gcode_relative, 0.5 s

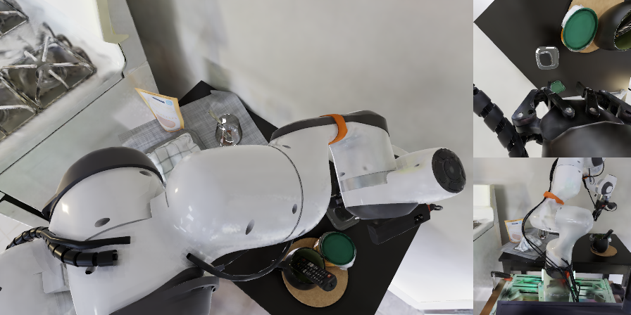R 609 -242 169, 8 25 -96, -88 47 5, 63. Camera 232 -205 912, 35 29 -89, 64 -77 -1

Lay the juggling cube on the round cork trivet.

G91 G1 X16.6 Y-27.0 Z-54.7 A2.8 B-0.1 C9.4 S63.1
